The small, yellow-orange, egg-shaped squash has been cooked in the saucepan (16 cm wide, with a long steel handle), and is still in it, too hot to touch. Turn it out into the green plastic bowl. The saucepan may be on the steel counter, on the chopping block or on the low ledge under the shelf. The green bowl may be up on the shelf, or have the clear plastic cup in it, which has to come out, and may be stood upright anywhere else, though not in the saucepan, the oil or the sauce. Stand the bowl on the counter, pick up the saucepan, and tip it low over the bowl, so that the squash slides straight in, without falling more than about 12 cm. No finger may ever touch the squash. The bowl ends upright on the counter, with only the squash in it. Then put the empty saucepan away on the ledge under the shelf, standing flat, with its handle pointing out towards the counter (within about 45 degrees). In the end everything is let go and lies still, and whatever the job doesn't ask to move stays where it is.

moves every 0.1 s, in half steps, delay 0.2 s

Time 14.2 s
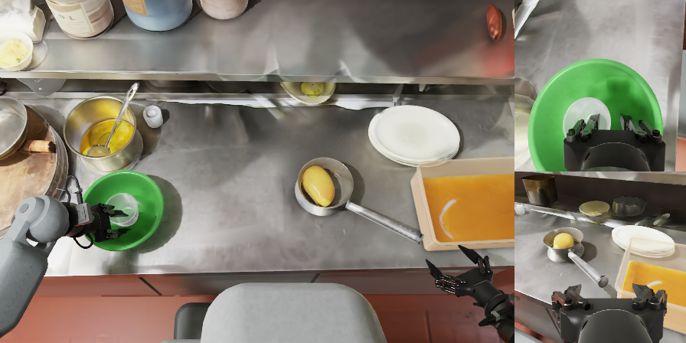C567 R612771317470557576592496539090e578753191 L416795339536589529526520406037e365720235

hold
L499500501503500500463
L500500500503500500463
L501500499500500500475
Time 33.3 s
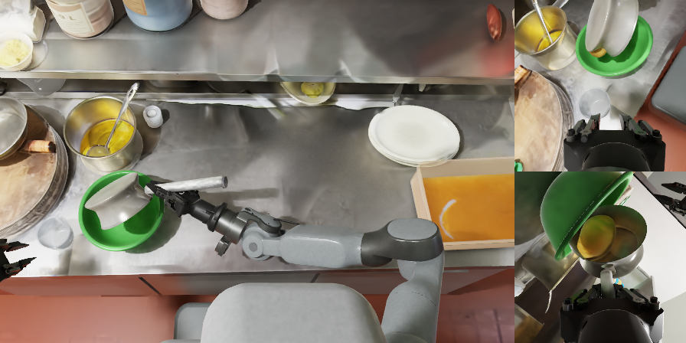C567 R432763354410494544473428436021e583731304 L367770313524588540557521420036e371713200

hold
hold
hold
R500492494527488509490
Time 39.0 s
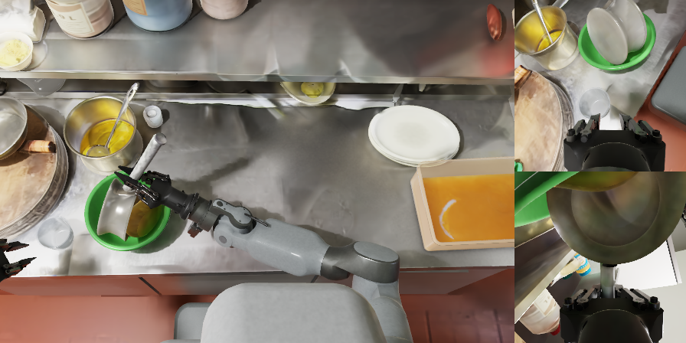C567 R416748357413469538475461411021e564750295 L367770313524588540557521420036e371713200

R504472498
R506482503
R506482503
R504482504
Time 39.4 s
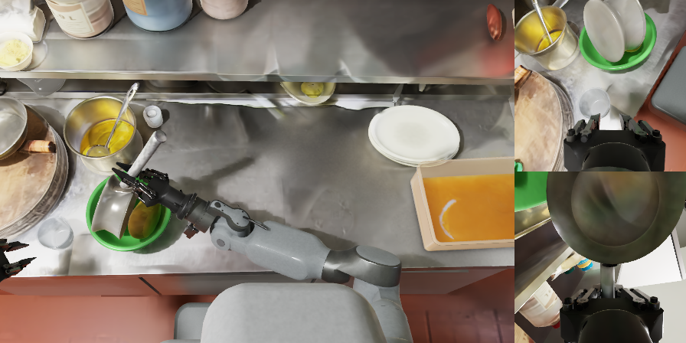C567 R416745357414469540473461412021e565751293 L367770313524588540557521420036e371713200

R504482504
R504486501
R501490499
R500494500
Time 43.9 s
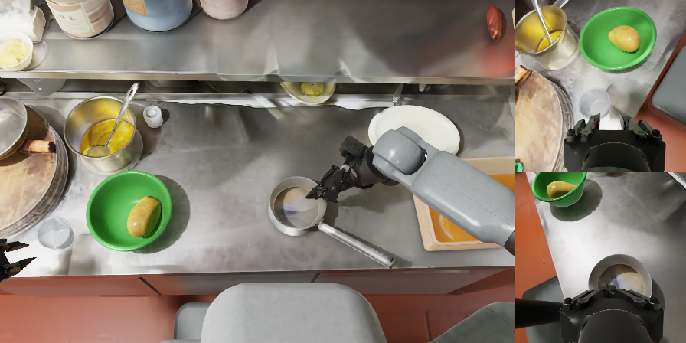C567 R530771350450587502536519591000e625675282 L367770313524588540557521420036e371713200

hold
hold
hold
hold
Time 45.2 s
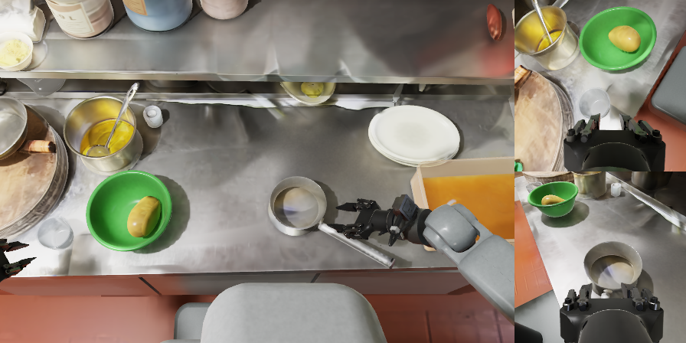C567 R550777339435568534548502588053e638686239 L367770313524588540557521420036e371713200

R544522470510512509500
R522518482499508501500
hold
R497496500
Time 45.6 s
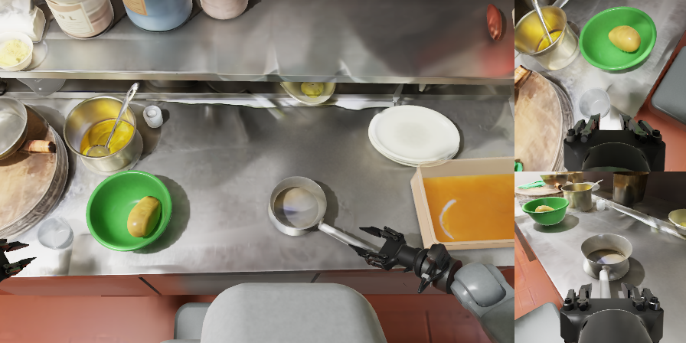C567 R562782329433556549558499581054e636688218 L367770313524588540557521420036e371713200

R496496502
R496498502
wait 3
R482516511
R467534521
R448556534
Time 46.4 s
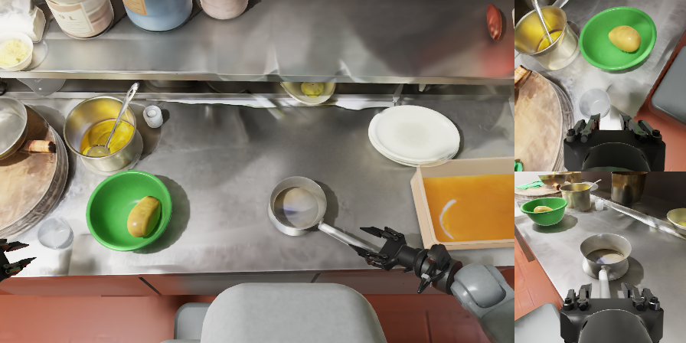C567 R562782330434556549559499581054e636688220 L367770313524588540557521420036e371713200

R437570540
R436570534499494499500
R443568524497492497500
R461554516497494497500
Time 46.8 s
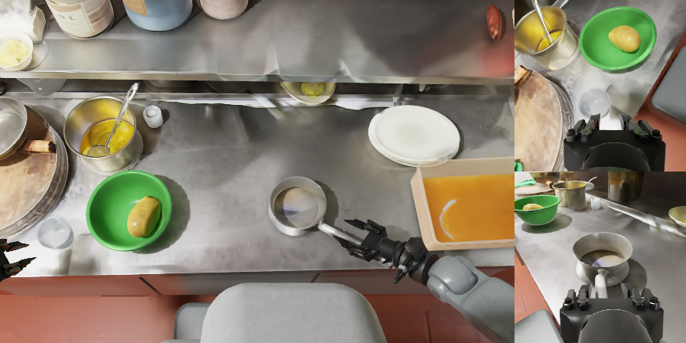C567 R551793339434555551560498580054e638686242 L367770313524588540557521420036e371713200

R471542508
R486524503
R496512499
R503504500
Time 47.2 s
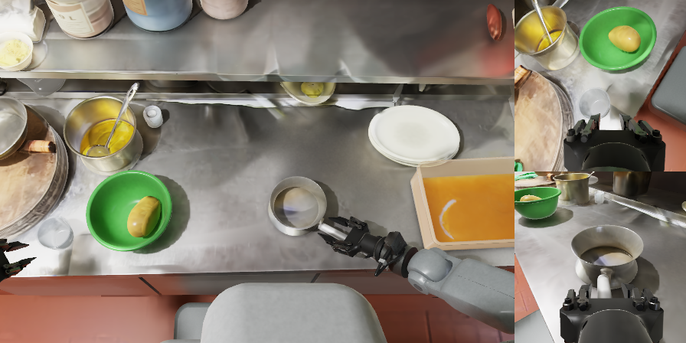C567 R545800341433556549558499581054e636686259 L367770313524588540557521420036e371713200

R504504501
R504504501
R503504500
hold
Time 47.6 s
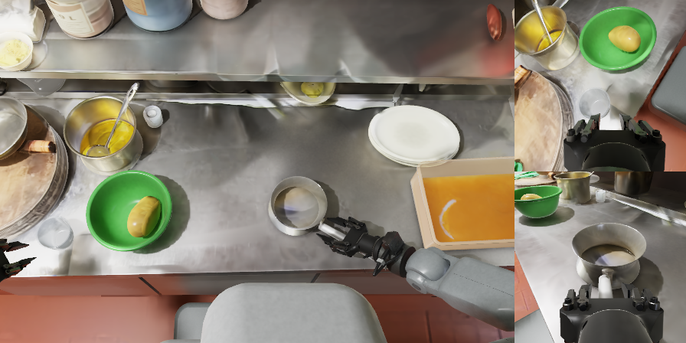C567 R545801341433556549558499582054e635687261 L367770313524588540557521420036e371713200

hold
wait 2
R501500499500500500460
R500500500500500500460
R500500500500500500460
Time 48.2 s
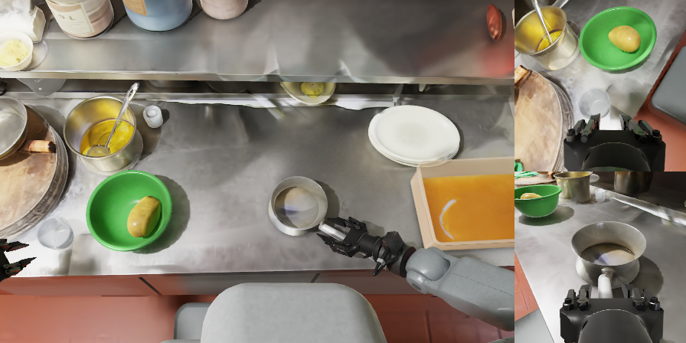C567 R545801341433556549558499582049e635687261 L367770313524588540557521420036e371713200

R500500500500500500475
R500498500500500500480
R500498500500500500480
R500498500500500500480
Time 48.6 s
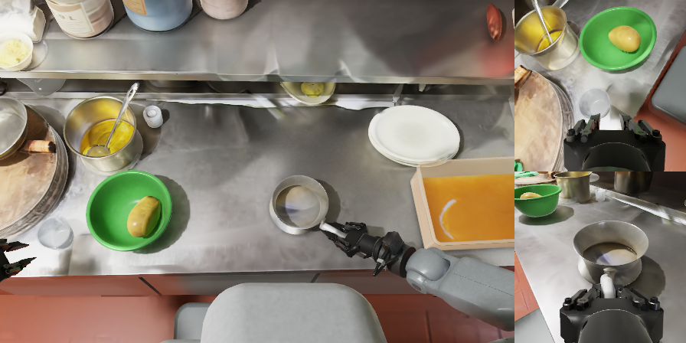C567 R545802341433556548558499582021e635686260 L367770313524588540557521420036e371713200

R499476504
R498454509
R480426536504506504490
R465408563507510504490
R442424591507512504490
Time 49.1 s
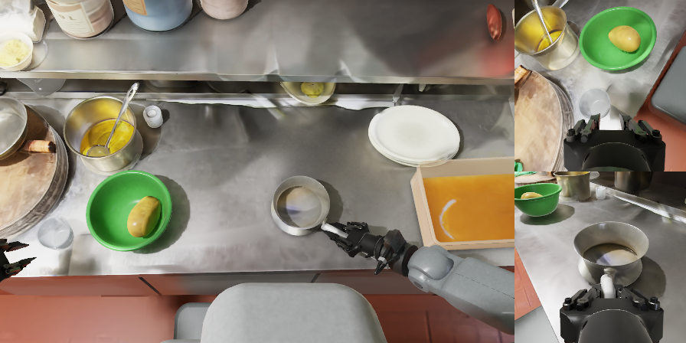C567 R546798341434558548559500581021e636686258 L367770313524588540557521420036e371713200

R429444608504516504490
R416466610503516503490
R412472606504514501490
R410476605503514500490e447518609
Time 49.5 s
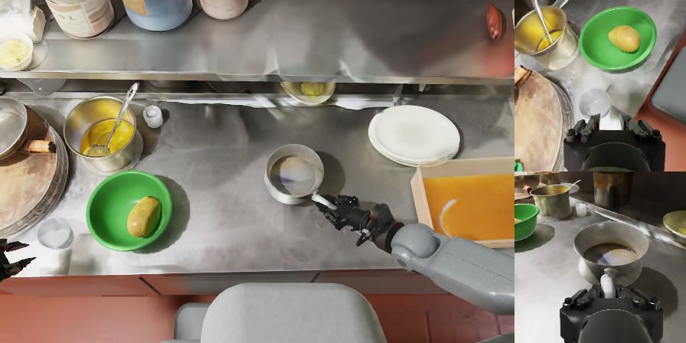C567 R536786362441556558570499571021e632685269 L367770313524588540557521420036e371713200

R410476608501516501490e440522602
R409474609503516503490
R410476608504516501490
R410472608503516503490
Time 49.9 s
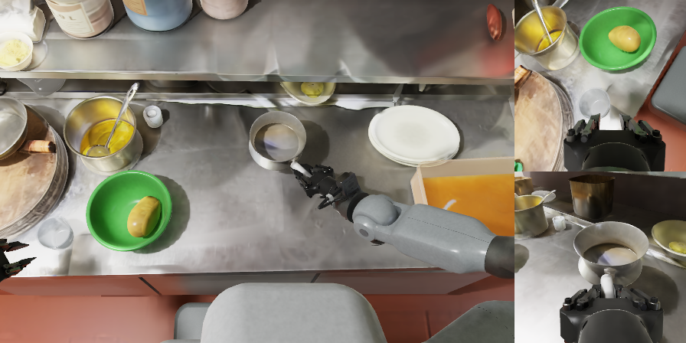C567 R524784381449557565578499562021e623687287 L367770313524588540557521420036e371713200

R410472608503516503490
R422474594504514501490
R433478577501512501490e434524551
R458486540e464520524
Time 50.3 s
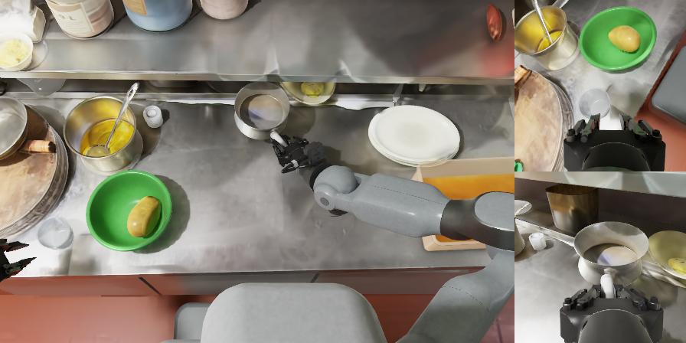C567 R511781401459556572586499551021e608690303 L367770313524588540557521420036e371713200

R477486517
R492492503
R496492504
R495490506
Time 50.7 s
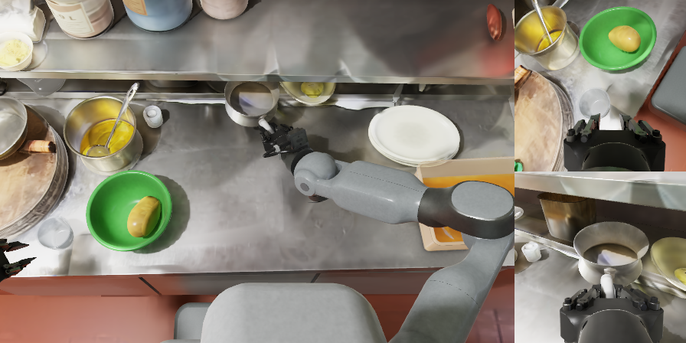C567 R505780408461557573588499547021e601693309 L367770313524588540557521420036e371713200

R496492504
R497494503
hold
hold
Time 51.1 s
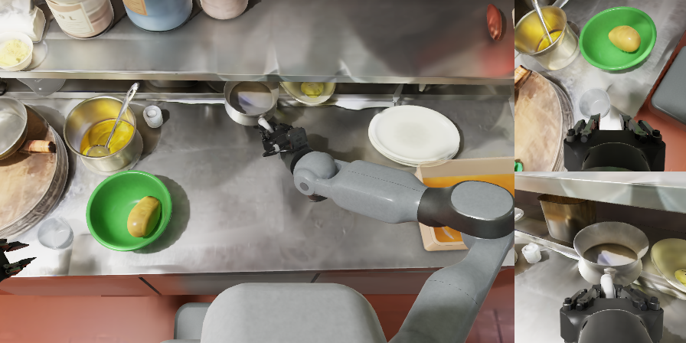C567 R504779409461556573588499547021e600693309 L367770313524588540557521420036e371713200

R492502520
R485508540499502499490
R475516563494502497490
R464520575494502497490
R463518582494504497490
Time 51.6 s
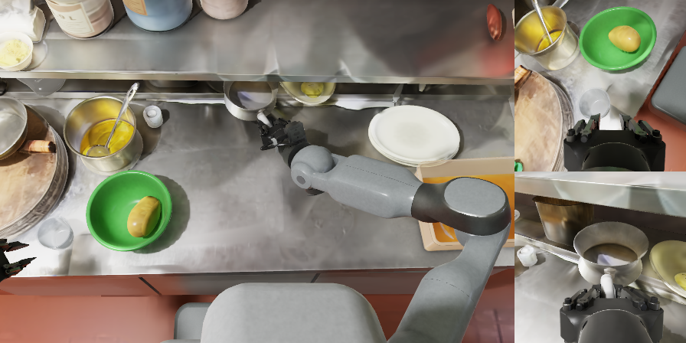C567 R503780414462557573589499547021e597694311 L367770313524588540557521420036e371713200

R463520580494504497490
R471524571
R480530563497502500490
R492540547
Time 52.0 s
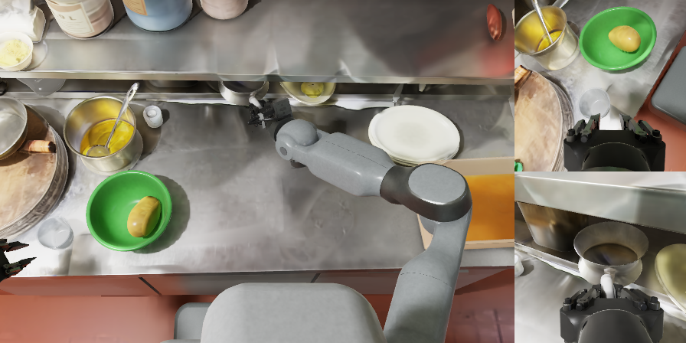C567 R496784432465560572590499544021e582697318 L367770313524588540557521420036e371713200

R496538537
R498532517
R499526504e489526498
R500516497e498518496
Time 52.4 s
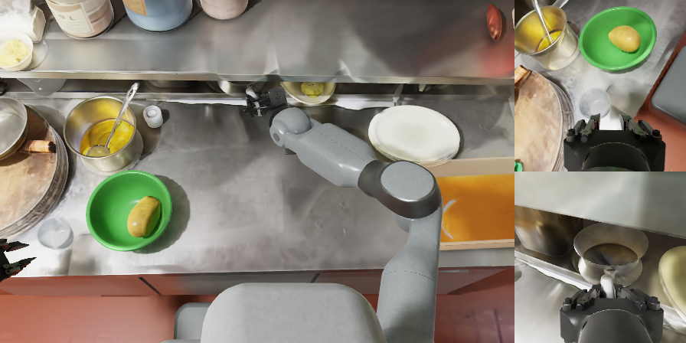C567 R495789439465561571590500544021e573701321 L367770313524588540557521420036e371713200

R500510497
R501504499
R501504499
hold
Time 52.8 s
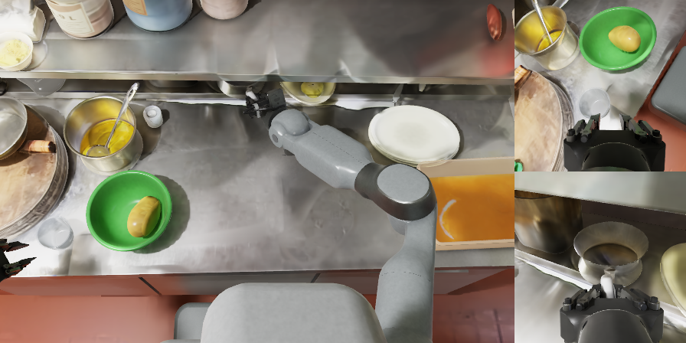C567 R495792439465561571590500544021e572704320 L367770313524588540557521420036e371713200

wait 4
R501500499500500500535
R501500501500500500535
R501502499499500499530
R501502499500500497511
hold
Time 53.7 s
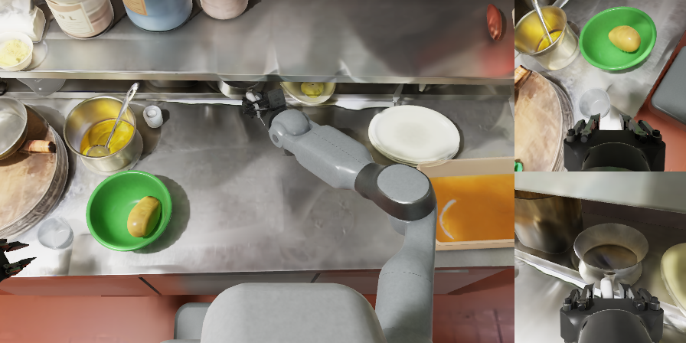C567 R495792439465561571590500544048e572704320 L367770313524588540557521420036e371713200

R497502497
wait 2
R506484484
R514468470
R530444449
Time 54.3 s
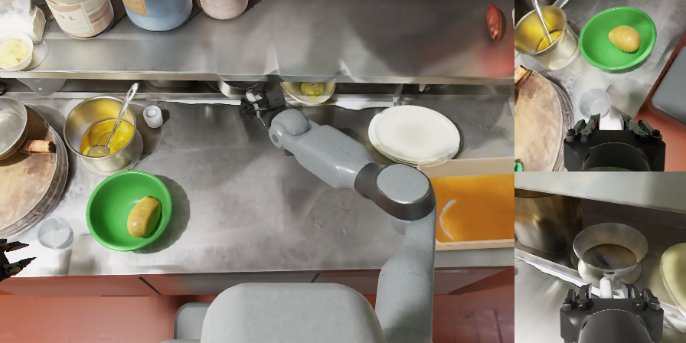C567 R495791438466561571590499544054e575702320 L367770313524588540557521420036e371713200

R542428433
R551418411
R557418398
R554432408
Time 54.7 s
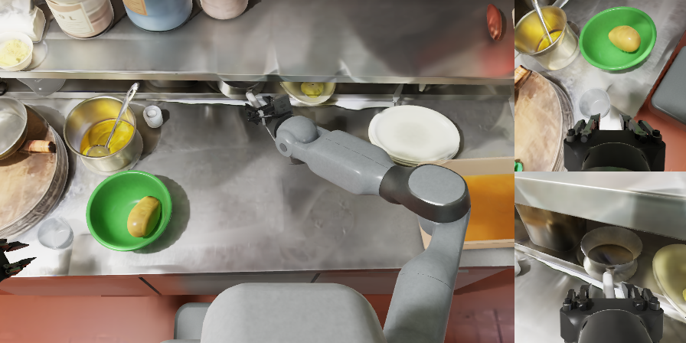C567 R501779425466561571590499544054e589695315 L367770313524588540557521420036e371713200

R546444426e582482445
R529468462e548496465
R514486488
R507500498
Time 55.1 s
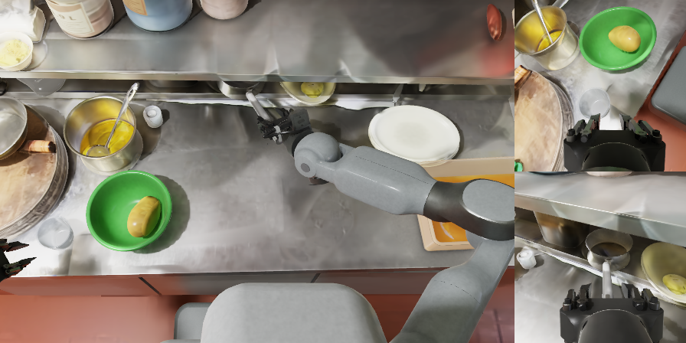C567 R508769411466561571590499544054e603690308 L367770313524588540557521420036e371713200

hold
hold
R504502501
hold
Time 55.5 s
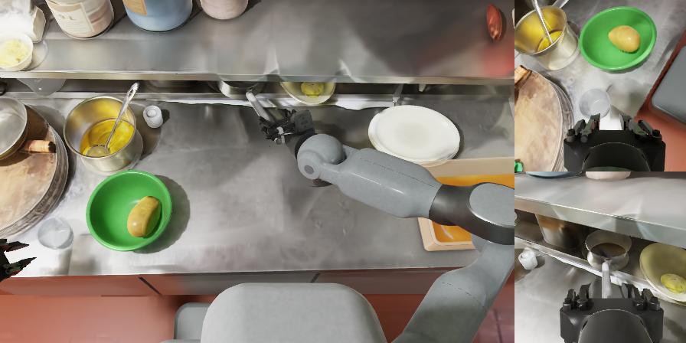C567 R509768410466561571590499544054e605690306 L367770313524588540557521420036e371713200

hold
hold
hold
hold
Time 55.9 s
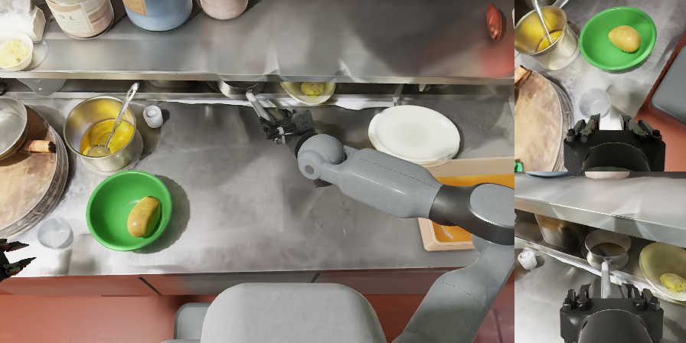C567 R509768410466561571590499544054e605690306 L367770313524588540557521420036e371713200

hold
hold
hold
hold
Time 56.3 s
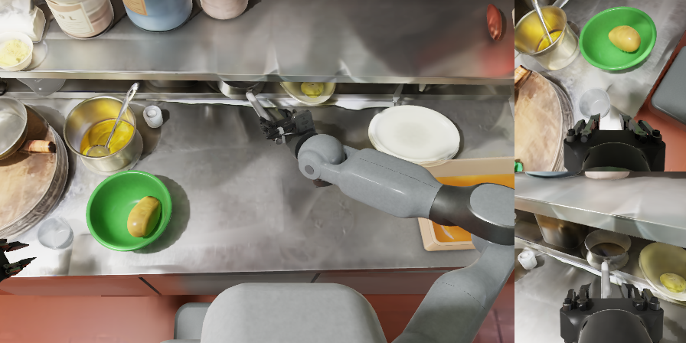C567 R509768410466561571590499544054e605690306 L367770313524588540557521420036e371713200

hold
hold
hold
hold
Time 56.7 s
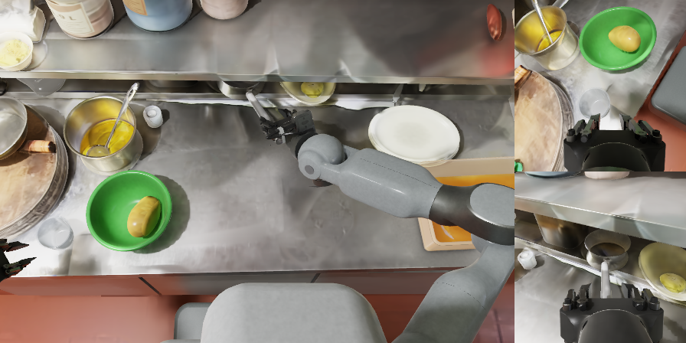C567 R509768410466561571590499544054e605690306 L367770313524588540557521420036e371713200

done
